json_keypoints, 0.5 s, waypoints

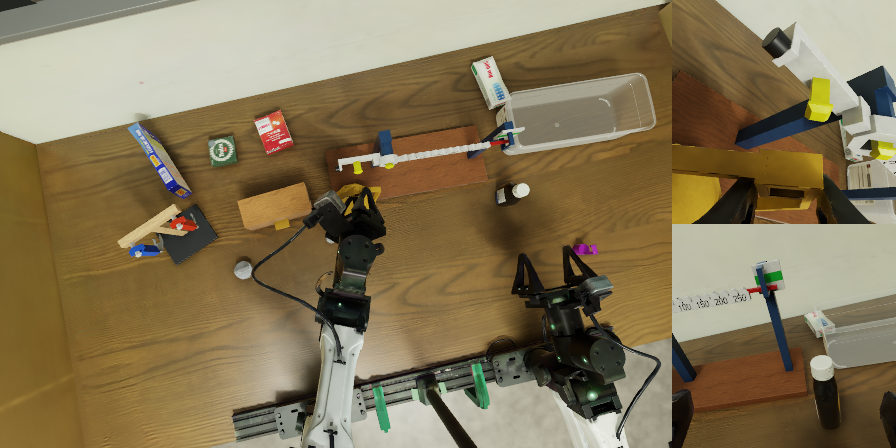R 244 -253 197, 100 -4 -8, -6 -97 -23, 95. L 438 65 184, 84 -32 -43, 10 -70 71, 26. Camera 330 135 935, 9 -1 -100, -22 -97 -1
{"right": {"points": [124.1, -247.6, 206.8, 247.0, -196.8, 209.7, 240.2, -308.3, 183.5]}, "left": {"points": [336.2, 103.2, 235.6, 439.7, 48.7, 200.4, 435.3, 81.1, 167.7]}}

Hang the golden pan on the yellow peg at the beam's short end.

{"right": {"points": [124.1, -247.6, 206.7, 247.0, -196.8, 209.8, 240.1, -308.4, 183.6]}, "left": {"points": [349.2, 100.4, 239.1, 450.9, 50.3, 198.6, 450.0, 64.1, 184.2]}}
